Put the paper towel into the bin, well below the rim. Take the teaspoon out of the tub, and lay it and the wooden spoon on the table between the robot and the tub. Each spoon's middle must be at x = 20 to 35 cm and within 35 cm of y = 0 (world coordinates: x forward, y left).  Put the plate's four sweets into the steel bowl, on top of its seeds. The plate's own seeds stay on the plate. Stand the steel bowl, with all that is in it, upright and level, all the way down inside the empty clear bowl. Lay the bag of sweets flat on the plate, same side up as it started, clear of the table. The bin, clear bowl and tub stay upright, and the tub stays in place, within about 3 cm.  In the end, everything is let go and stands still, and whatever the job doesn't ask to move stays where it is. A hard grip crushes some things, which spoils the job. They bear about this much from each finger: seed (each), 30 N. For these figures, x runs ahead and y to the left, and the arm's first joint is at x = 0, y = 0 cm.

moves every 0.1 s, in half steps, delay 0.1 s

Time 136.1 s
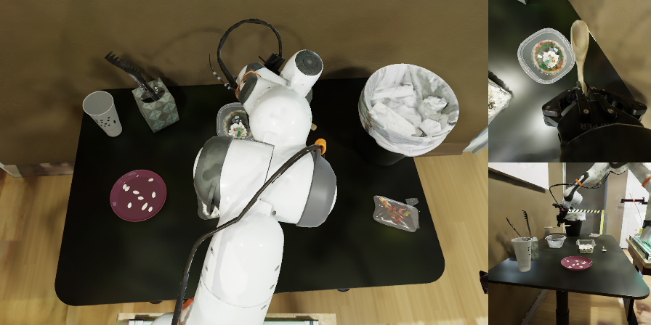C563 R527746424487594533560481578013e507628304

R500502508
R500502508
R500502508
R500504508
R500504508
R500504508
R503504505e501506504
R505506495500498500490e502502500
R513510478498494500490e505496495
R520514457498488500490e507486487
R529518433496484499490e509476477
R536518405495478497490e511464468
R539514382495474497490e510452457
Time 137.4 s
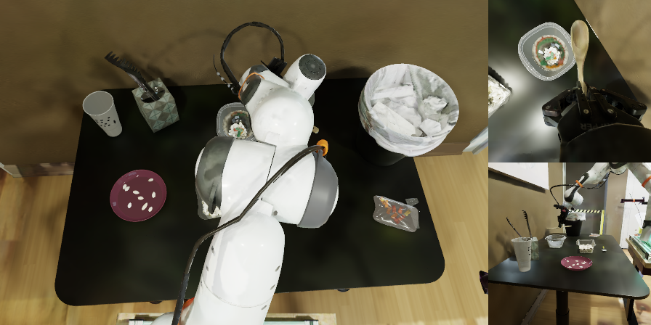C563 R529748420486594531557482580013e508628304

R537508361495470497490e508440446
R535504344495468497490e504432437
R530502328495466497490e502426429
R525502315497466497490e499424424
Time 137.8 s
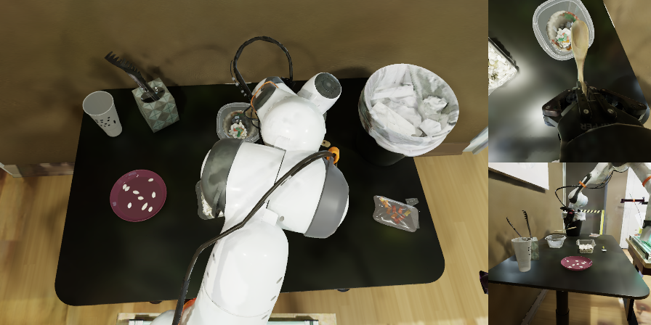C563 R536753405483595527547484587013e510624299

R517502305498466500490e496424419
R511502295498464500490e490424416
R504500292498464500490e487426413
R494498290500464500490e483428410
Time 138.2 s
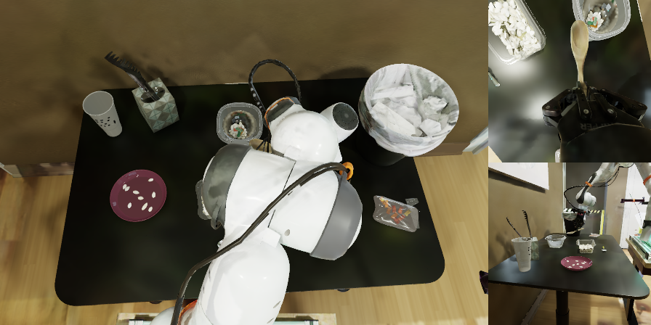C563 R540757380479595522533486593013e511616291

R486494290502466500490e479430409
R477492292504466501490e475434408
R469490298506468501490e471438409
R463490307506468501490e469442411
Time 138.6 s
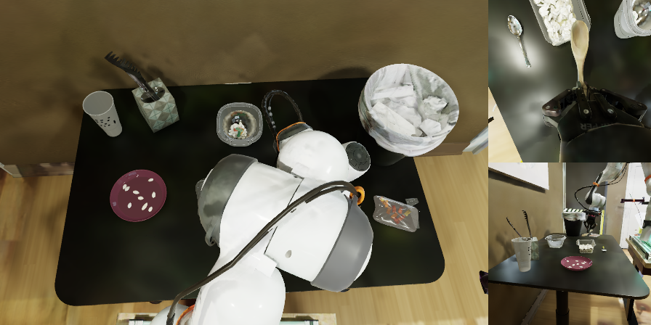C563 R540760352474595518519487597013e511609282

R457488318508470500490e466446413
R454486332508472500490e465452416
R453484346508476500490e463456420
R455484365508478500490e463460426
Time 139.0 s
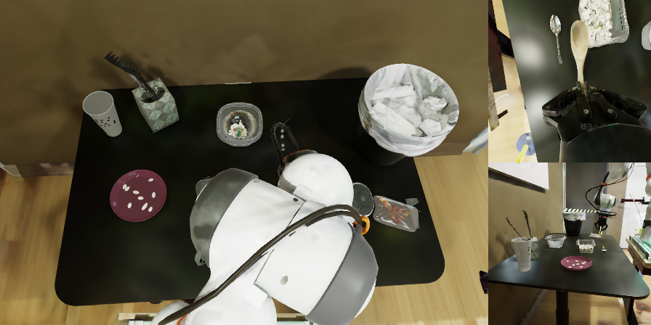C563 R535762327470594515507486599013e509604273

R456482384508480500490e464466432
R462482403509482498490e466470441
R470482424509486498490e469474448
R479482446509490498490e473480457
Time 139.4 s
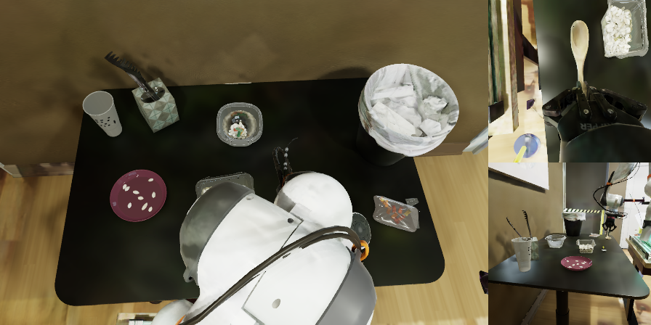C563 R529763311468594514499485599013e506601267

R489480467507492497490e477484464
R496482481507494497490
R501482488507494497490
R501484488507496497490
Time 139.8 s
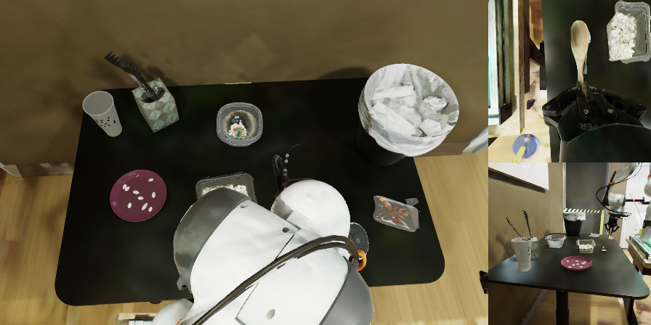C563 R527762307467593514497484599013e505599265

R500484490507496497490
R498484489505496497490
R498486491505496497490
R497488493
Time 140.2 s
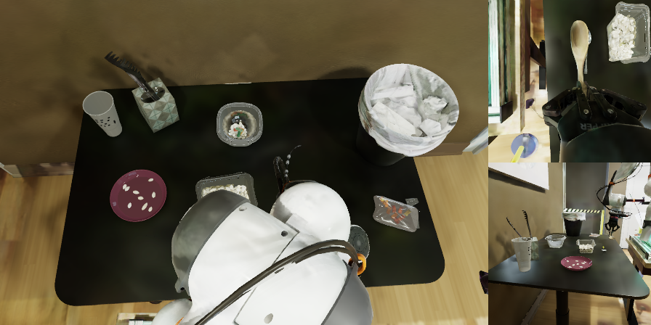C563 R527761306468593516496482598013e504599263

R498492498
hold
hold
R500504502
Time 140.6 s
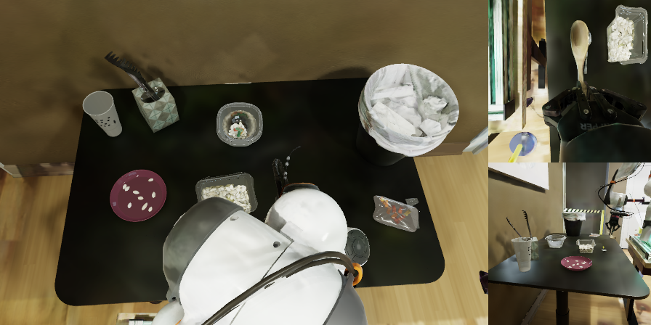C563 R527760305469594517495481598013e503598261

R500504502
R500504502
R500504502
R500504502
R500504500
R502504500
R502504500
R502534500
R500564500
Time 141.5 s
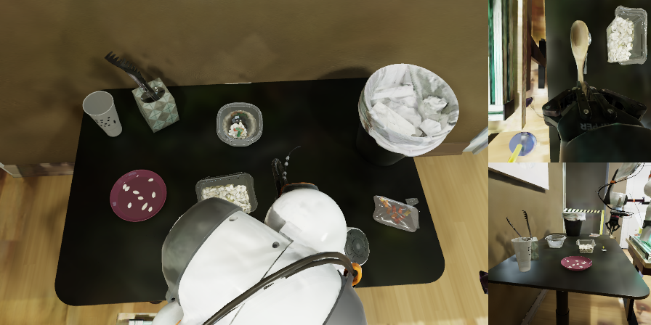C563 R527760305469593517495481598012e503598262

R502586500
R506594501
R510588502
R511576505
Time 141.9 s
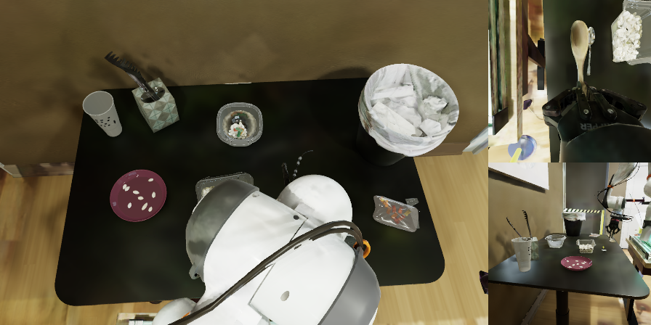C563 R526768305468593518496480598012e509602270

R513564505
R513550505
R511540505
R511534505
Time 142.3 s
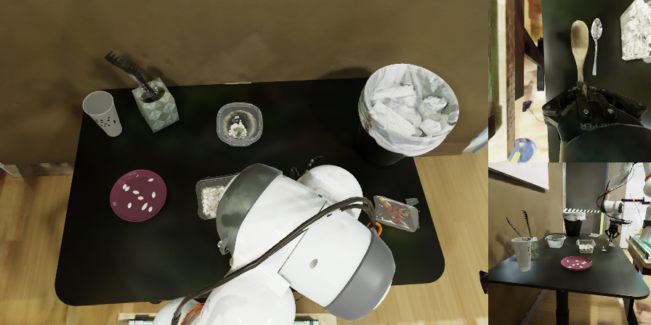C563 R526777305467593517496481598012e516609277

R512530503
R510528502
R510528500
R510524500
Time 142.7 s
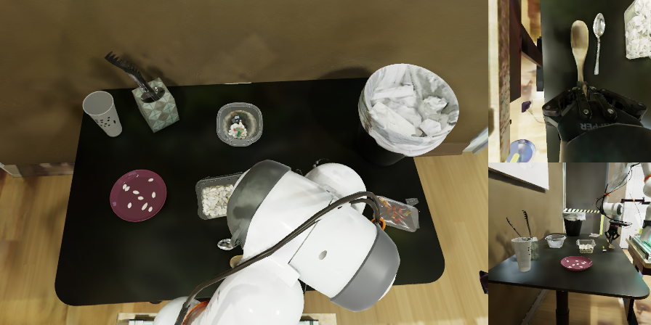C563 R526780305467593517496481598012e520612280

R510518500
R510514500
R510510500
R508508500
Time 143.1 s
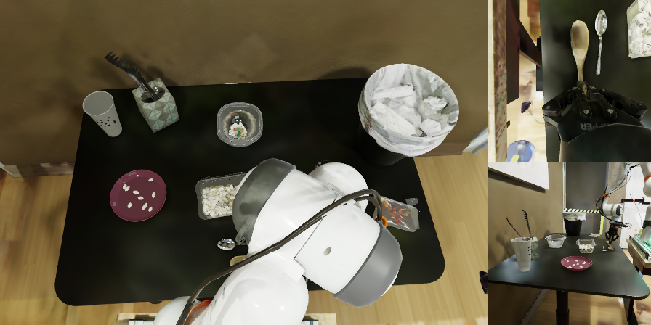C563 R526782305467593517496481598012e521613281

R508506500
R506506499
R504504499
R502502498
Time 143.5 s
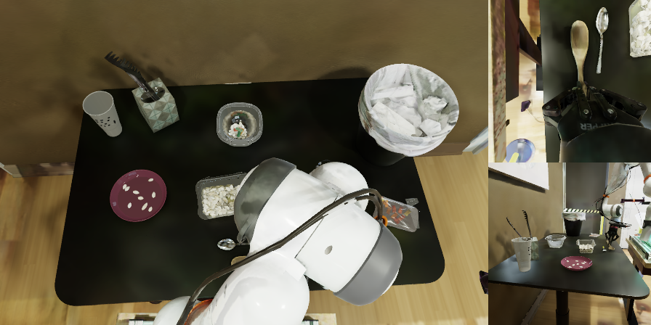C563 R527782305468593516495481598012e521614281

R502502500
hold
hold
R500498500500500500520
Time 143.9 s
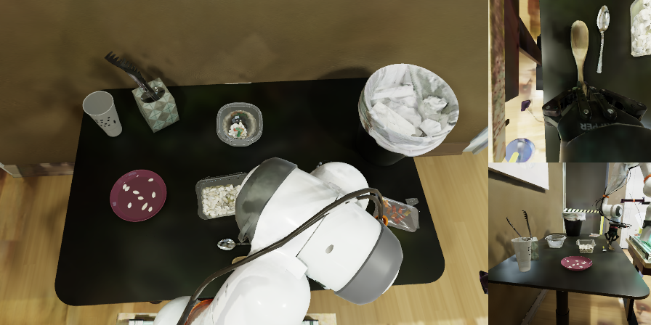C563 R527783305468593516495481598012e522614281

R498498500500500500520
R498498500500500500520
R500498500500500500511
R500474500
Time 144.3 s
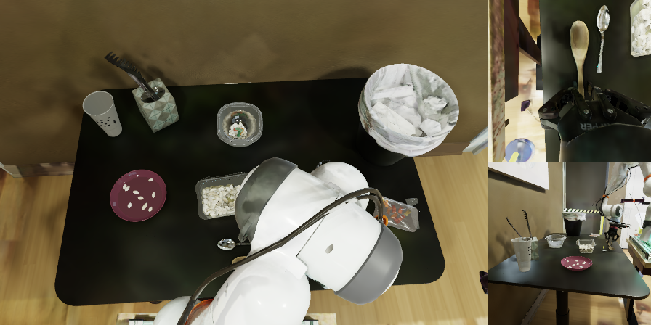C563 R527783305468593516495481598032e521614281

R500450500
R498414500
R497382497
R489394493
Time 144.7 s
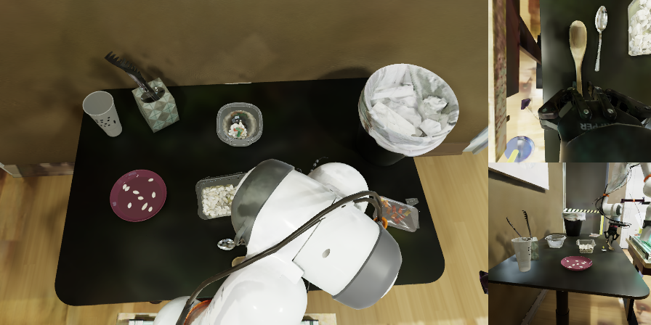C563 R529779306469594516494481598032e519611279

R481418492
R474448490
R474472488497502505500
R478482489496502507500
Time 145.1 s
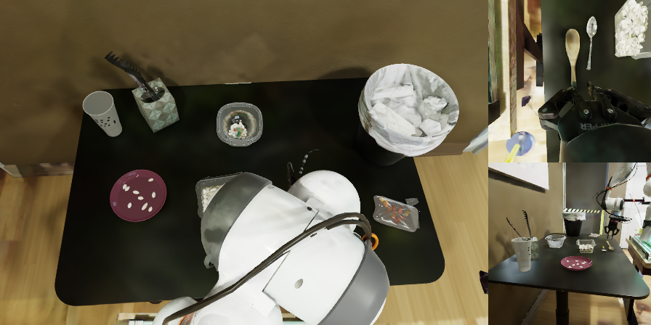C563 R530770306471594517494480598032e512604271

R483488492497502505500
R492490498
R498492502
R502496502
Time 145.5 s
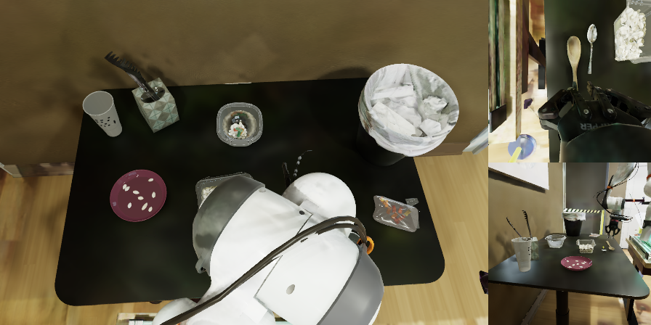C563 R527768305468593516495482598032e510603270

hold
hold
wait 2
R506502508e505504503
R521502525502502500500e512508509
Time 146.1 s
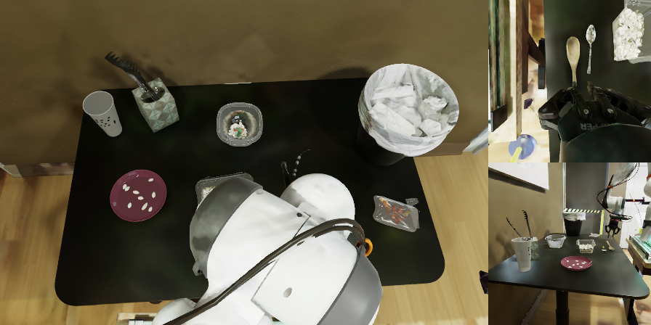C563 R527767305468593516495481598032e509602269

R545500553502504500500e521514515
R577498585504508501500e536524524
R608500610502512500500e552534534
R638506625500514502500e570548544
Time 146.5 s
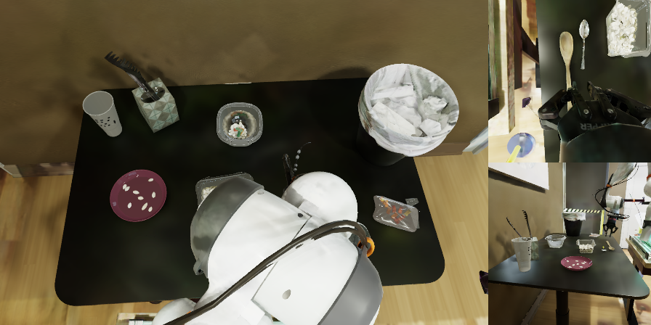C563 R533765312469594518497480598032e510603270

R662514627498516502500e586562554
R685522624494518501500e597574559
R704526613490520498500e606586559
R717530602487522495500e608594557
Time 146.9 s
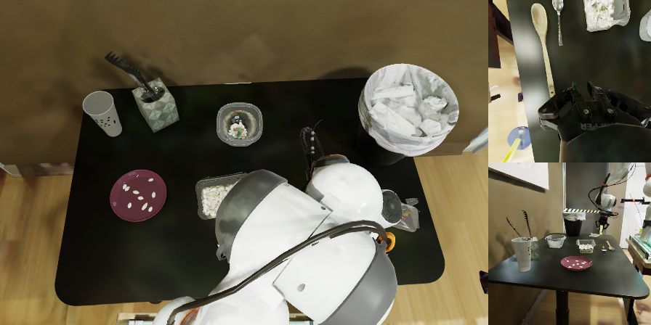C563 R555761330473594519504481598032e517607273

R723530585485524493500e607600551
R725530567482526490500e604606546
R723530546481526485500e602608539
R717530530479528483500e595608534
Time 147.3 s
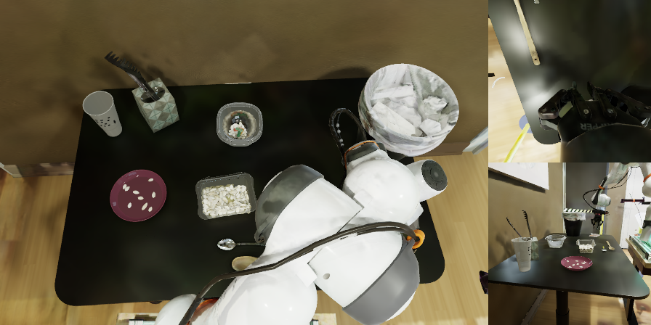C563 R588758340483598514514489598032e528616278

R699530516479526483500e588606528
R679530507481526483500e579602524
R651530501485522486500e567594519
R620532502488518489500e556582515
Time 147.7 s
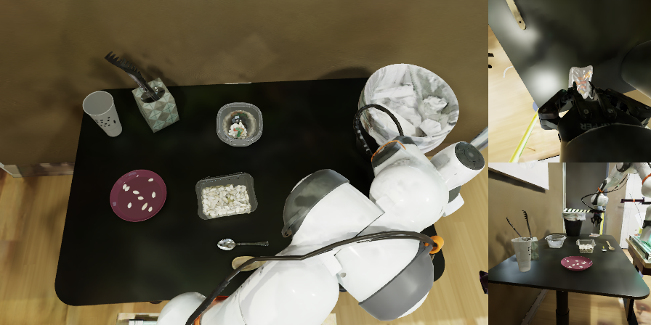C563 R617756340496600504527497596032e537626280

R581534504491512494500e544570514
R545538510496506499500e534554512
R521538515
R507538514
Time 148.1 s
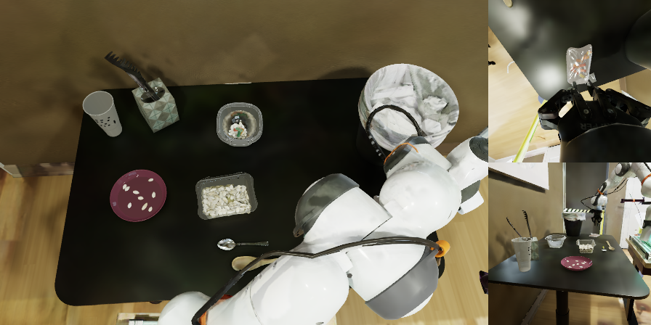C563 R630756338502600500534500594032e542631281

R503538513
R502536511
R500536510
R500534510
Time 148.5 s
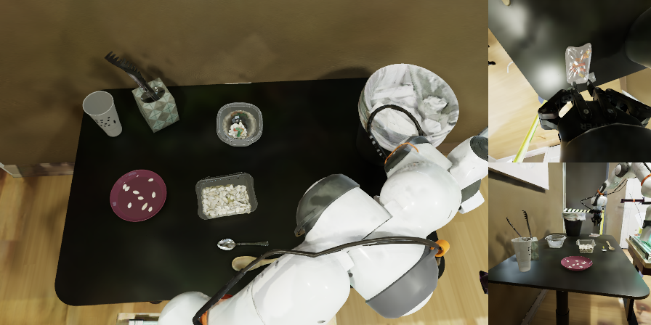C563 R630757339501600499534500594032e543633281

R500526510
R500512508
R501500506
R500494502
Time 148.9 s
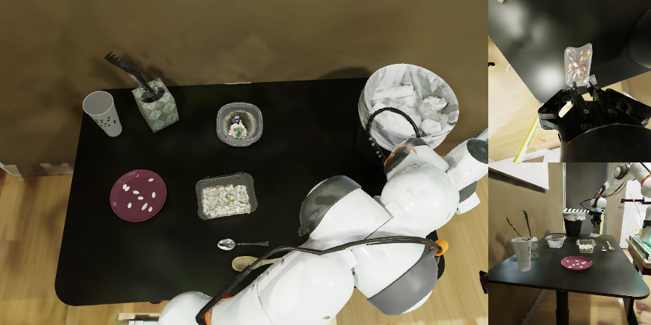C563 R630761340500600499534501594032e544636282

R498492500
R495494497
R495496497
R493496496
